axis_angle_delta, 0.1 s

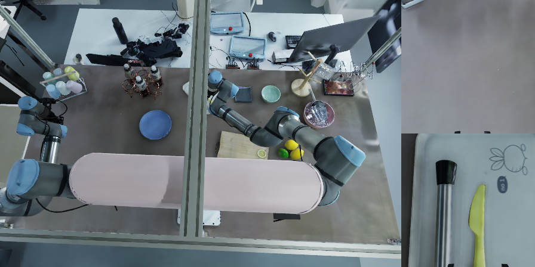R 720 -49 59, 10 9 -99, 65 -76 0, 58. L 432 891 197, 5 3 -100, 3 -100 -3, 30. Camera -142 -28 1608, 35 2 -94, 3 -100 -1

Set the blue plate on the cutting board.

right position: 0.0 -0.2 0.3; rotation: -0.90 -0.05 -0.44 0.3; gripper: 5.8
left position: 0.0 0.0 0.0; gripper: 3.0
